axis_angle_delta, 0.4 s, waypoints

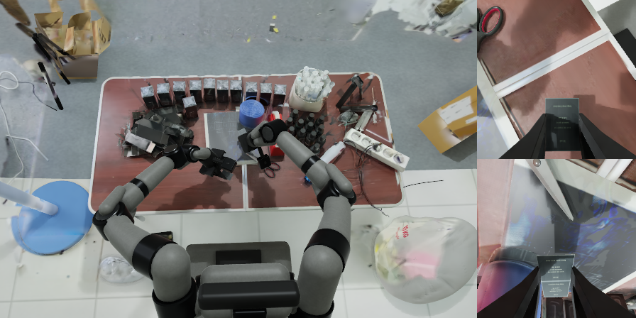R 525 -40 65, 29 18 -94, -43 90 4, 27. L 398 48 67, -28 -54 -79, -88 47 0, 27. Camera 26 29 1272, 34 -2 -94, -2 -100 2

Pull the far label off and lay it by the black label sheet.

right position: 2.1 0.5 -2.4; rotation: 0.05 0.26 -0.96 5.8; gripper: 1.6
left position: -1.7 -0.7 -2.4; rotation: 0.43 0.25 0.87 0.7; gripper: 1.6
